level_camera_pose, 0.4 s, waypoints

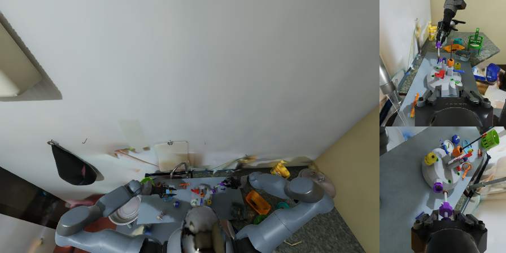R 262 1134 476, -55 79 26, -54 -58 61, 32. L -110 1091 396, 86 50 9, 10 0 -99, 33. Camera 1313, 0 72 70, 100 1 0
R566784369445579526446442561032 L472773349586550509510500401033

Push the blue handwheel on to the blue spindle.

R569787365444579525446443562018 L472773349586550509510500401034
